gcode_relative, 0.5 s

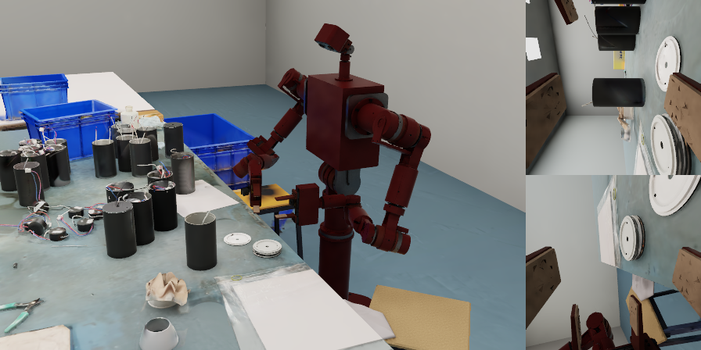R 368 77 96, 28 93 -25, -7 -24 -97, 69. L 309 144 93, 100 -6 0, 0 -1 -100, 60. Camera 948 1740 843, -32 -88 -34, -94 34 0

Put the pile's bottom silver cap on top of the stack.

T1 G91 G1 X-1.2 Y-25.9 Z2.2 A0.0 B0.0 C0.0 S69.3
T2 G91 G1 X29.1 Y1.6 Z0.6 A-0.1 B0.1 C-1.7 S59.4
